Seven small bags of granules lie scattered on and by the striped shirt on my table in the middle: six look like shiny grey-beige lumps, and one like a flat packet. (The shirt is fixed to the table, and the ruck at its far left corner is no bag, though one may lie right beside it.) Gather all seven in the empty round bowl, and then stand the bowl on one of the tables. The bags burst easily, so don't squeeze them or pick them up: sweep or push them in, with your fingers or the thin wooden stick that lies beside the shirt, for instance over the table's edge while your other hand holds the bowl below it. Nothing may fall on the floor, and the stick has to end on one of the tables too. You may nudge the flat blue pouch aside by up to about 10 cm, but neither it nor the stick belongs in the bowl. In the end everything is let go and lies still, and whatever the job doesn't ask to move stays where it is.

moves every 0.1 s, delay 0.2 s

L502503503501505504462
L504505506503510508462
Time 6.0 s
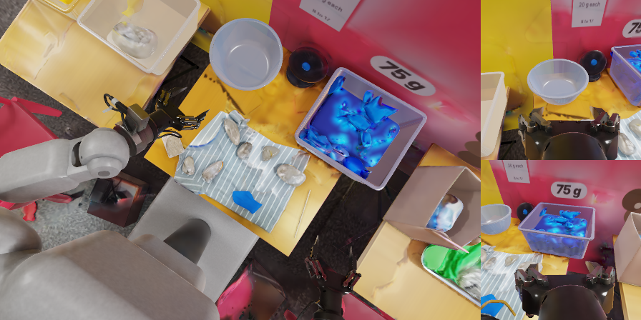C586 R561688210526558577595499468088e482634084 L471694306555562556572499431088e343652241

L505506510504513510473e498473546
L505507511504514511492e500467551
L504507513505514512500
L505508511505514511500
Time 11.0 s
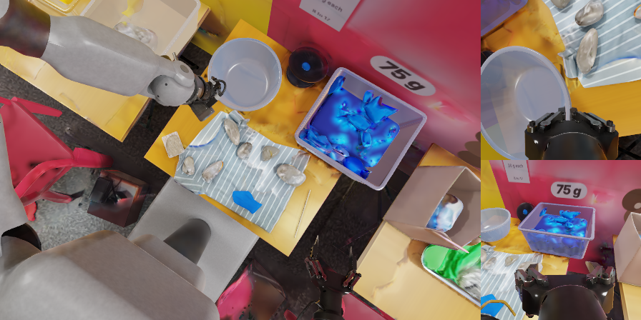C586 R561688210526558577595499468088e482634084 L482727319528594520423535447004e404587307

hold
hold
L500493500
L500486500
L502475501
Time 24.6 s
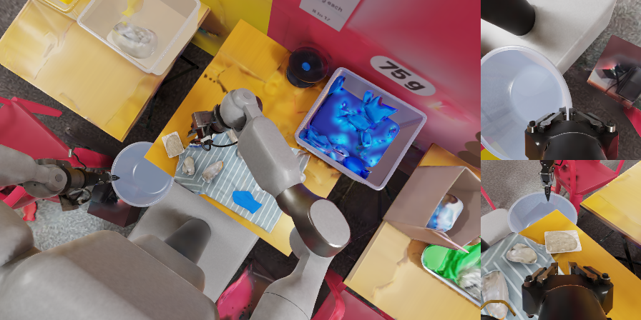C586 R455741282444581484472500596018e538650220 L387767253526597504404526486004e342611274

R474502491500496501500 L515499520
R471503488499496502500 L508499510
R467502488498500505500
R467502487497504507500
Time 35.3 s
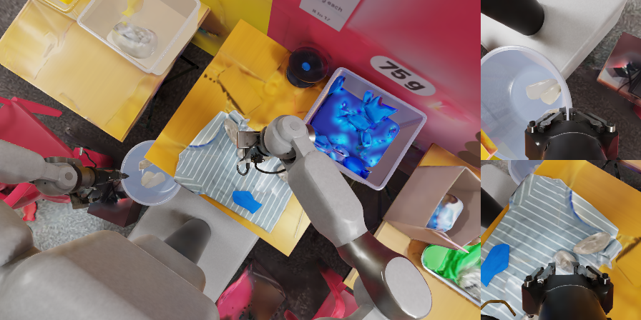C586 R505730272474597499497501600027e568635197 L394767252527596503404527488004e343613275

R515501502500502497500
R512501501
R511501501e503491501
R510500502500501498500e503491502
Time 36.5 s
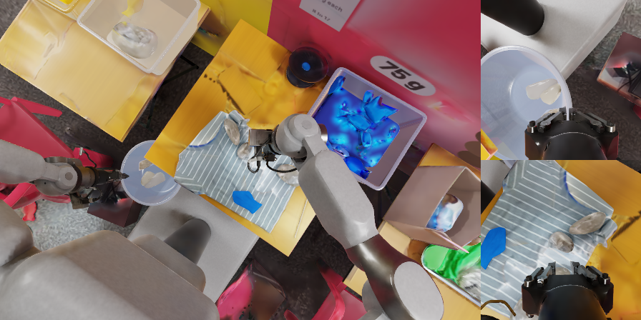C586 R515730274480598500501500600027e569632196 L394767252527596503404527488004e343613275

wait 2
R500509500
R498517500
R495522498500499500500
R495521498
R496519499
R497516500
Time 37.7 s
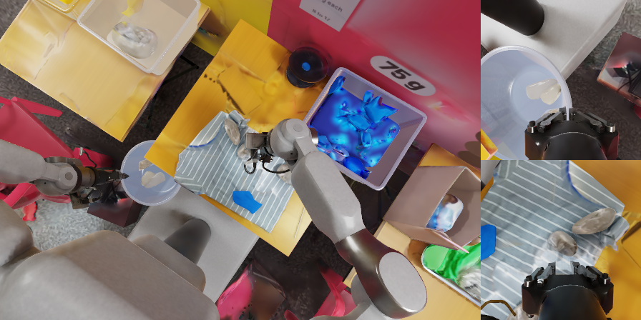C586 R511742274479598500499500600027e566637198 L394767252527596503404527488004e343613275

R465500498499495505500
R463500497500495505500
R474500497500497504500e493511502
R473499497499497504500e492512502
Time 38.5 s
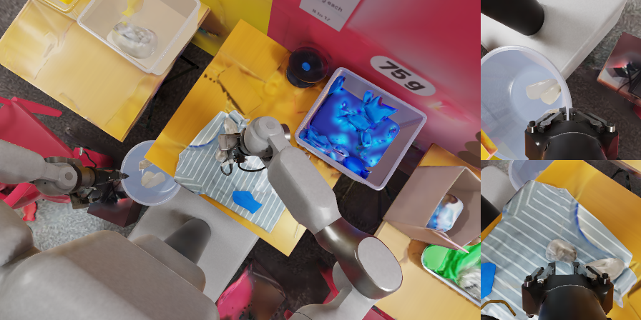C586 R487742272468595496488500599027e559644203 L394767252527596503404527488004e343613275

R470499497499497506500
R473500497499498505500
R468499496499497506500
R472499495499497506500
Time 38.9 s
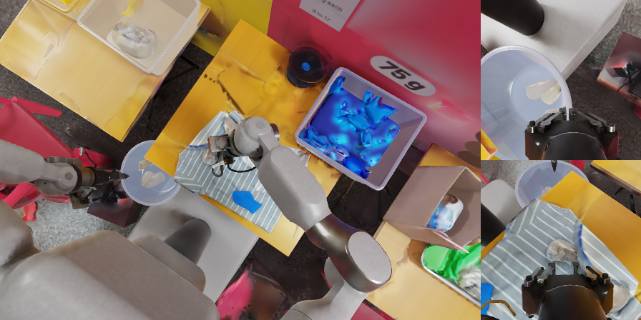C586 R477742270462592493483500599027e556646204 L394767252527596503404527488004e343613275

R473500495499498506500
R468500495499498506500
R472499495499498505500
R474499495499498506500e488513499
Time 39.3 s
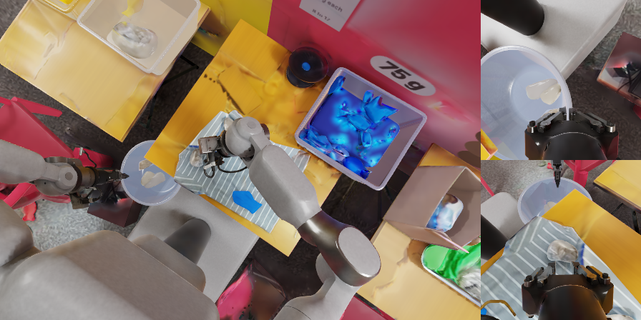C586 R466742268455589490480500598027e552650206 L394767252527596503404527488004e343613275

R469500495499499507500e486516498
R464500492498499507500
R466499493498499507500
R469499494499499506500
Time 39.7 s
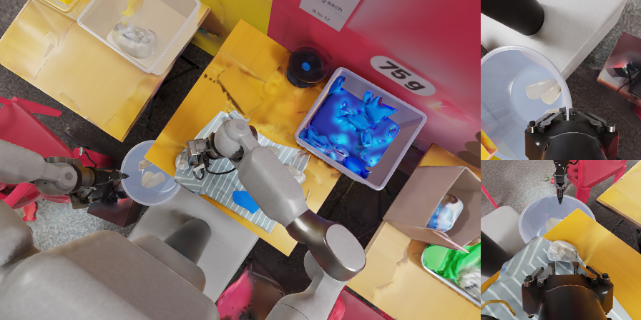C586 R452742265447584487477500597027e547655206 L394767252527596503404527488004e343613275

R471499493499500505500
R473500494499500505500
R474501494499500505500
R475501495499500504500
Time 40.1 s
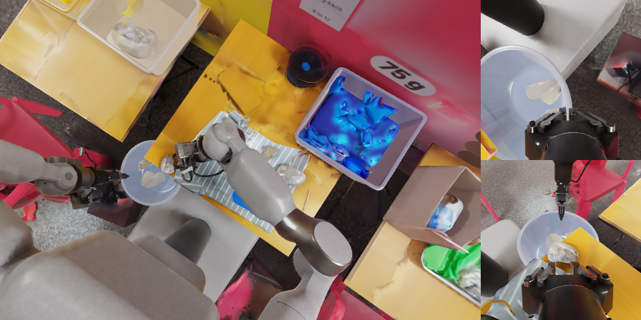C586 R440742262441579486476500597027e542659207 L394767252527596503404527488004e343613275

R476500495499500503500
R477499495499501503500
R477500493499501503500
R493482498499502500500
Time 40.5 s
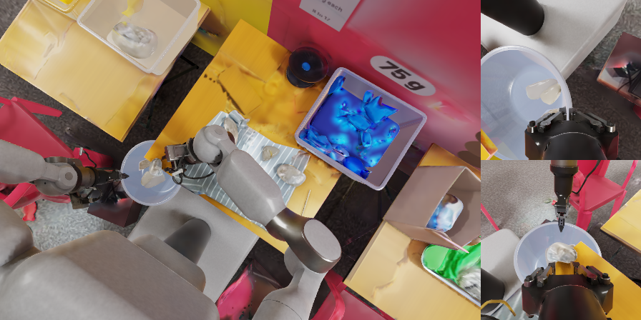C586 R432742261438577485477500597027e539662207 L394767252527596503404527488004e343613275

R509463503500504498500
R523465511502505497513e519491492
R528478511501504497513e516493491
R528486510500505497508
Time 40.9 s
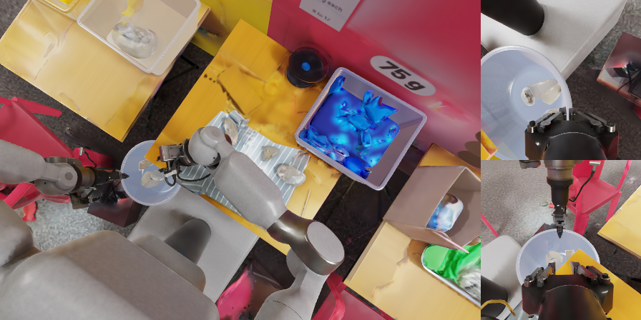C586 R434733261439578488482501598031e541660205 L394767252527596503404527488004e343613275

R531491512500505497500
R532495511500504497500
R534498512500504497500
R520498508500503498500
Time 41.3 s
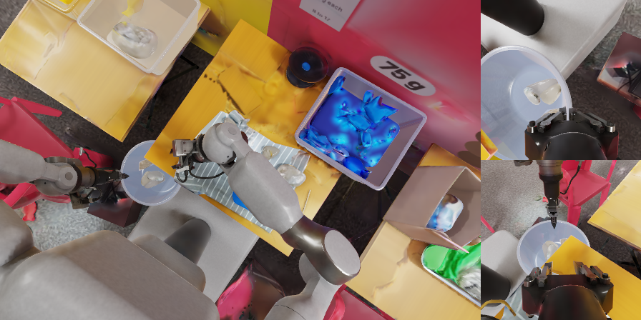C586 R447730266442581492489502599039e547657202 L394767252527596503404527488004e343613275

R521499509501503498500
R528499510501504497500
R536499513500505496500
R521498508500503498500
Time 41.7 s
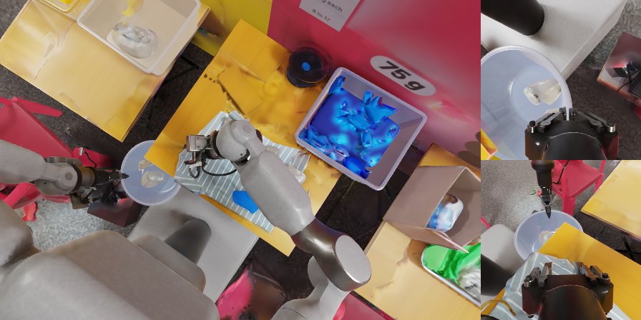C586 R458730270445583496495502600039e551655201 L394767252527596503404527488004e343613275

R522499509500503498500
R529500510500504497500
R537499514500506496500
R523499509500504498500
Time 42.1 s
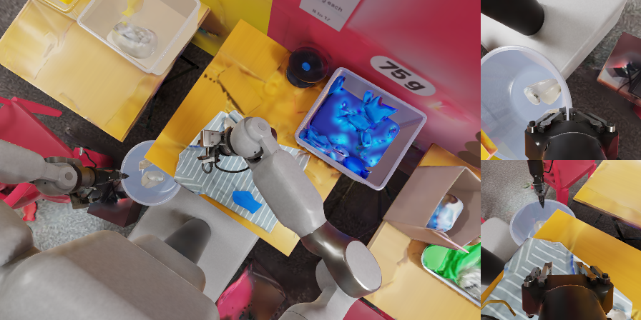C586 R468730273448585498500502600039e555652199 L394767252527596503404527488004e343613275

R522499509500503498500
R528499510500504497500
R536499513500505496500
R523500508500503498500
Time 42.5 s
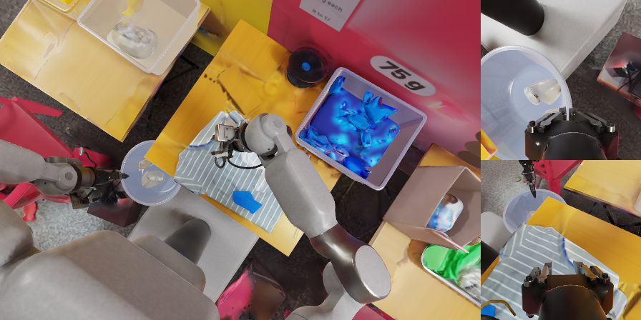C586 R478730277451587501505502600039e558650198 L394767252527596503404527488004e343613275

R523500509500503498500
R529499510500504497500
R534499513501505497500
R523499509500503498500
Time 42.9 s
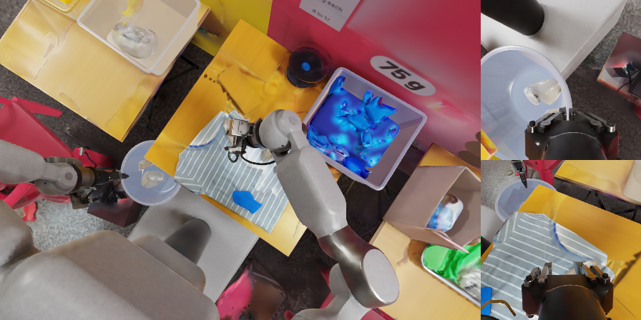C586 R491730281455589504511501599039e560647197 L394767252527596503404527488004e343613275

R519500507500503498500
R518499507500503498500
R518499506500503498500
R514499506
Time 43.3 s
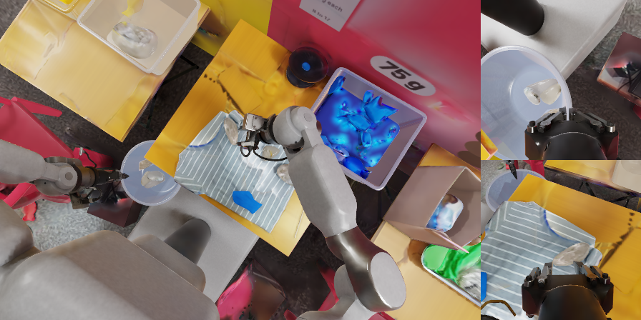C586 R499730284458591506515501599039e562645197 L394767252527596503404527488004e343613275

R511499504500501499500
R509499504
R508499503500501499500
R508499503
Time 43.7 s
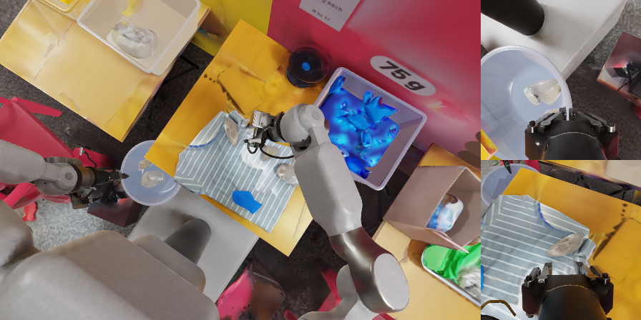C586 R504730286460591506517501599039e562644197 L394767252527596503404527488004e343613275

R507499503500501499500
R508499503
R506499502500501500500
R503499501e503494500
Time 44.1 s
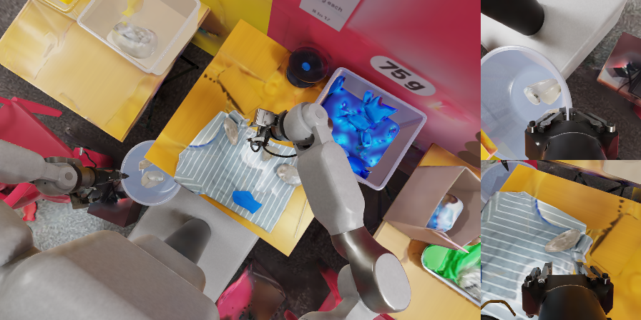C586 R506730287461592507518500598039e563643197 L394767252527596503404527488004e343613275

Re503495501
hold
hold
hold
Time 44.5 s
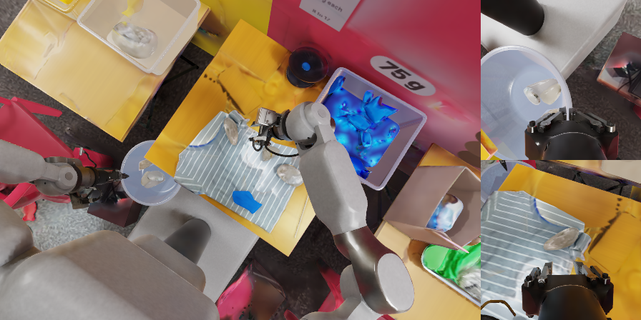C586 R507730287461592507519500598039e563642197 L394767252527596503404527488004e343613275

R498508500501502501500
R495517500501504503500
R493522496500505504500
R494521498500506504500
R495518499500503502500
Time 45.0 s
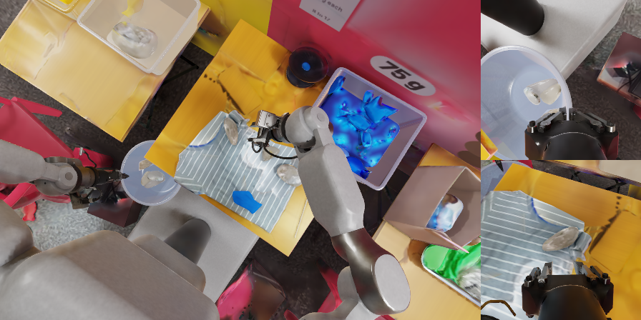C586 R506735287459591510523500597039e562645196 L394767252527596503404527488004e343613275

R497516500
R488509503500494500500
R482505503500488500500
R477500505500485500500
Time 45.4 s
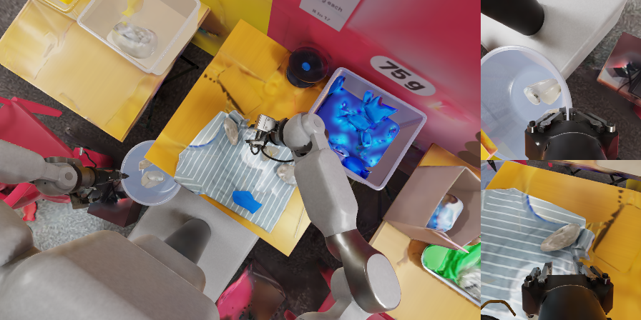C586 R504741287457590510523500597039e559648197 L394767252527596503404527488004e343613275

R477500505500484500500
R475501502500482500500
R475501500500482500500
R473501499500483499500
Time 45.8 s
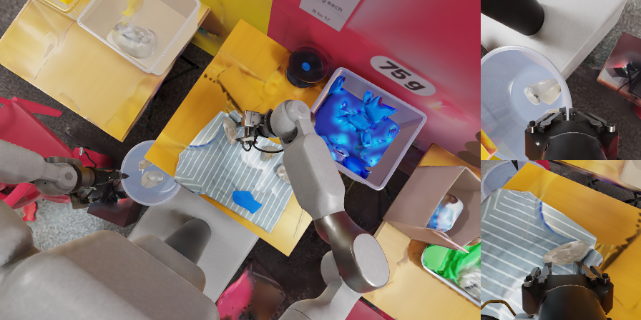C586 R493741288455589499498500600039e554647206 L394767252527596503404527488004e343613275

R472501497500483499500
R469500493500482500500
R468500491500483500500
R479500494499490500500
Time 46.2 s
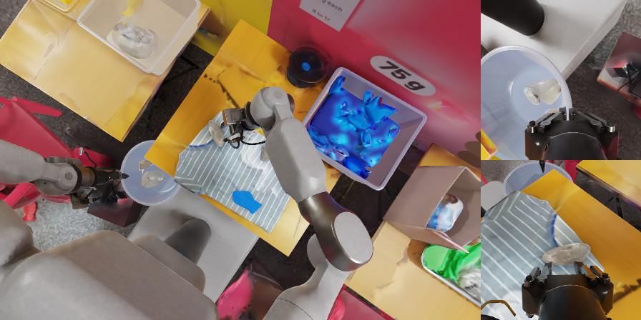C586 R481741286457590488472499596039e547647216 L394767252527596503404527488004e343613275

R479500492499492500500
R474501488500490500500e491494513
R472500488500490501500e491493513
R474499488500492501500
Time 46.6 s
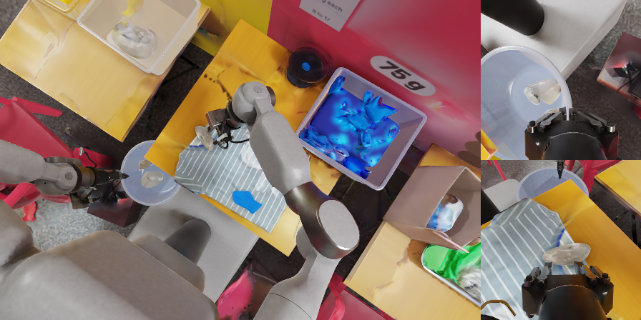C586 R470742282459589481458500591039e541646221 L394767252527596503404527488004e343613275

R472499485499494502500
R473499486499495502500
R473500484498496503500
R470500482498497504500
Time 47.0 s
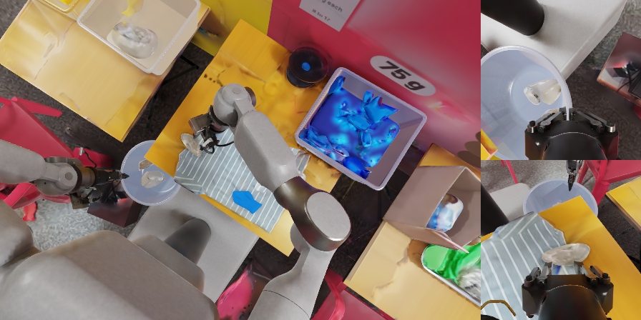C586 R460742277459588477450500587039e538646223 L394767252527596503404527488004e343613275

R477500485498498503500
R478499486498499503500e496500502
R474499485498500504500e496502501
R470499483498501504500
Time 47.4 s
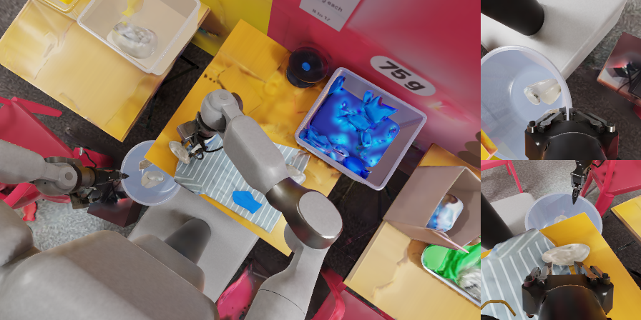C586 R452742272456586474448500585039e536648223 L394767252527596503404527488004e343613275

R470499482497502504500
R473500483497502505500
R474500485498503505500
R476500487498505505500
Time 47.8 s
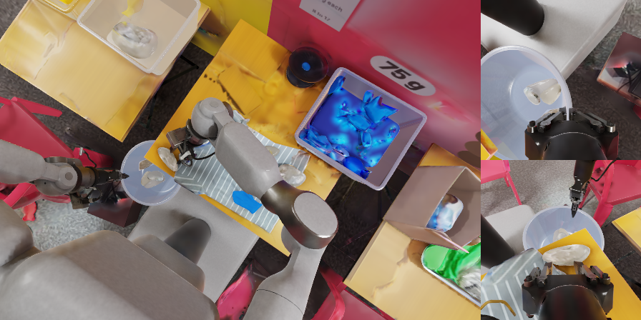C586 R442742266451583472450500587039e534651222 L394767252527596503404527488004e343613275

R476499488497505506500
R477499489497505506500
R477499489498506505500
R495481492498509501500
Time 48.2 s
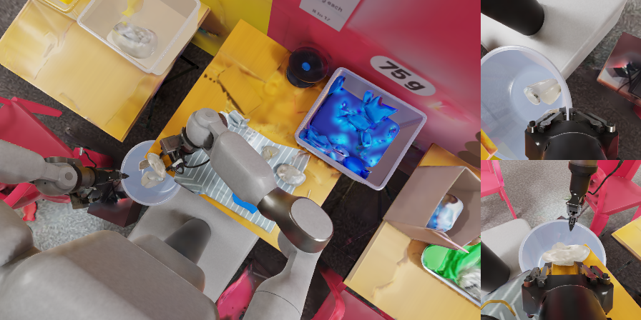C586 R431742261443577473457500590039e535655218 L394767252527596503404527488004e343613275

R511463494499510496500
R517468499501507496500e524495484
R511482497501504499500e514500486
R511493495500504499500
